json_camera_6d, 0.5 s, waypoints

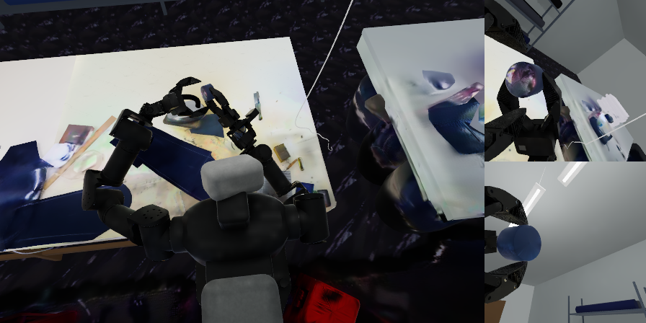R -138 -280 1057, -60 -74 -29, -49 6 87, 61. L -139 -272 1054, 79 -40 46, 35 92 19, 92. Camera 1210, -2 -46 -89
{"right": {"position": [-0.138, -0.280, 1.057], "rotation": [0.630, -0.667, 0.398, -0.488, 0.060, 0.871], "gripper": 0.061}, "left": {"position": [-0.139, -0.272, 1.054], "rotation": [0.502, -0.010, -0.865, 0.348, 0.918, 0.191], "gripper": 0.092}}

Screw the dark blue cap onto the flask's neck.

{"right": {"position": [-0.138, -0.280, 1.057], "rotation": [0.630, -0.667, 0.399, -0.488, 0.060, 0.871], "gripper": 0.040}, "left": {"position": [-0.139, -0.273, 1.053], "rotation": [0.502, -0.008, -0.865, 0.348, 0.917, 0.193], "gripper": 0.053}}
